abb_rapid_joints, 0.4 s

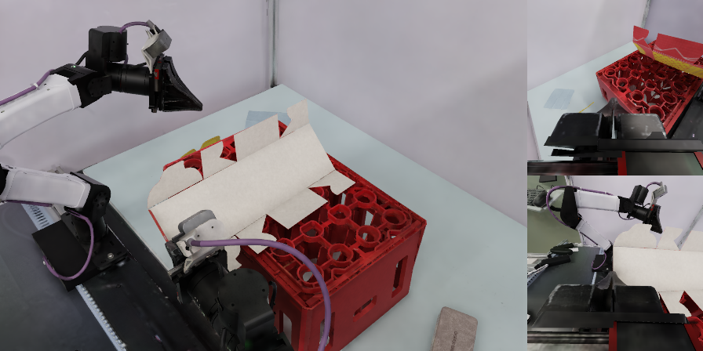R joints 78 19 18 10 -10 -2, 23 -44 275, 2 99 16, 100 -3 8, 1. L joints 18 45 42 -14 58 14, 263 249 287, 75 -65 -14, -65 -76 0, 0. Camera -179 -491 817, 49 58 -65, 77 -64 1
T_ROB_R: MoveAbsJ [78.1,18.6,17.7,10.4,-9.9,-2.1], vmax, fine, tool0;
T_ROB_R: g_MoveTo 0.6;
T_ROB_L: MoveAbsJ [18.1,44.8,42.0,-14.3,58.3,14.5], vmax, fine, tool0;
T_ROB_L: g_MoveTo 0.0;

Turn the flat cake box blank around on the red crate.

T_ROB_R: MoveAbsJ [89.6,28.3,24.9,-2.1,7.3,-8.7], vmax, fine, tool0;
T_ROB_R: g_MoveTo 0.0;
